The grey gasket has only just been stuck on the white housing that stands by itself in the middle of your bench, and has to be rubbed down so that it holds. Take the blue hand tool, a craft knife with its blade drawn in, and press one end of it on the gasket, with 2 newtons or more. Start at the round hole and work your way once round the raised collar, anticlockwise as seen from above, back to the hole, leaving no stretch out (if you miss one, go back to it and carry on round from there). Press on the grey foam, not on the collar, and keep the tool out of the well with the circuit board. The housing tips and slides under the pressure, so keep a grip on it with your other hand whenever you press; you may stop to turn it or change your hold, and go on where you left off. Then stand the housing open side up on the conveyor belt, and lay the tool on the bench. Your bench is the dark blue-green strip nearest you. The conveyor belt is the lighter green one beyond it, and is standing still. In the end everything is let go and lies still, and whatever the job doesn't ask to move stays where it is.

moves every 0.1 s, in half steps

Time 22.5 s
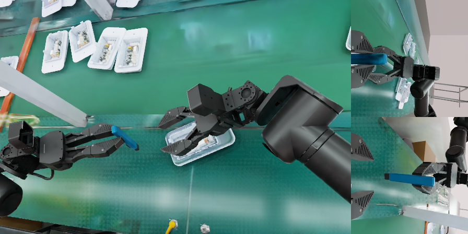C562 R439653300410541487485499599056e550619237 L421636300595524522524494403020e326613209

R496498500499502506491 L508502501504506500490
R496498500499502506491 L510504501504506500490
R496498500499500506493 L510504501
R496498500499500506500 L508504501502504498490
R496496500499502506500e489512491 L508504501504504498490
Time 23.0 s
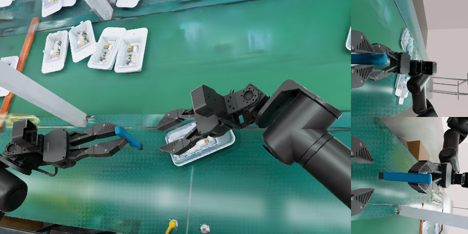C562 R438653300408536487486499599048e548620236 L423636299596522518519496402021e326615212

R496498500499502506500 L508504501504504500490
R496498498497502506500 L508502501502504500490
L508504501502504500490
R498498500499500506500 L508504501502506500490
R496496502499500506500 L508504501502506498490
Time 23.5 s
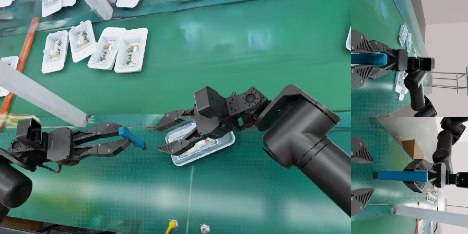C562 R437652300406531488487500599047e547623234 L426636299597521514514499401021e327616215

R496500500499502506500 L508502501504504498490
R496498498499502506500 L508504501504504500490
L506504501
L502502502
R500496504
